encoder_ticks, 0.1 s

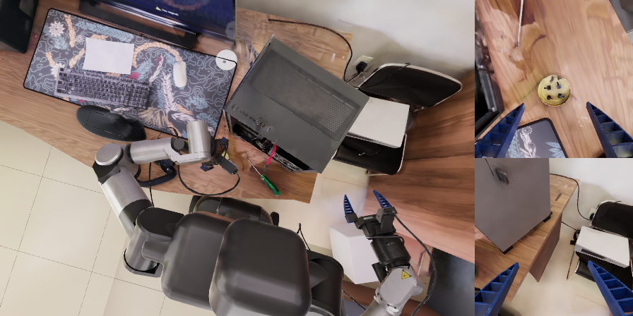R joints 46 -38 -47 -125 75 -59 33, 247 -407 202, 75 33 -58, 42 -91 2, 102. L joints -37 57 -44 -126 -114 -89 -44, 254 144 76, -6 -17 -98, -93 36 0, 90. Camera 215 54 1076, 6 1 -100, 26 -96 0
2570,1620,1510,628,2897,1381,2424,102,1628,2695,1552,611,751,1034,1549,90

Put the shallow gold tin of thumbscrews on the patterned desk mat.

2570,1620,1510,628,2897,1381,2424,102,1610,2699,1515,626,748,1058,1550,90
